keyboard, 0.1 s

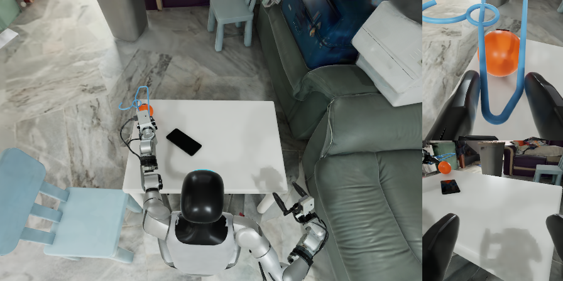R 300 891 292, -48 3 87, 88 1 48, 78. L -274 934 633, -29 42 86, 95 1 31, 41. Camera 1464, 2 87 49, 100 -2 0

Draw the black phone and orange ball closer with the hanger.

L> a1 f1 w1 x41
